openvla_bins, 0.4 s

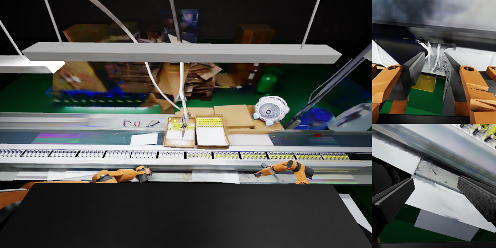R 551 367 953, -1 47 88, 91 -37 21, 73. L -340 441 1101, -13 47 87, 99 -2 16, 33. Base. Camera 1162, 1 -61 -79

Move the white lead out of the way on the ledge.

128 128 128 128 128 128 255 126 127 134 129 128 127 122 128 128 128
